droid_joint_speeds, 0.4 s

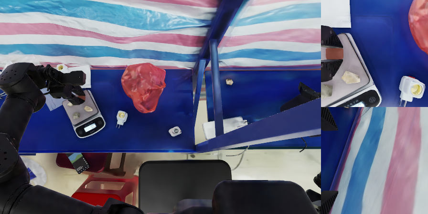R joints 2 -22 -34 -119 10 56 68, 484 -440 158, 75 32 -58, 38 -92 -2, 108. L joints 73 109 47 -70 21 -6 -64, 425 506 65, 0 -13 -99, -100 -4 0, 22. Camera 172 155 951, 23 0 -97, 0 -100 0

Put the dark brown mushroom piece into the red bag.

[0.00, 0.00, 0.00, 0.00, 0.00, 0.00, 0.00, 0.00, -0.14, -0.07, 0.02, -0.10, -0.05, 0.06, -0.12, 0.82]
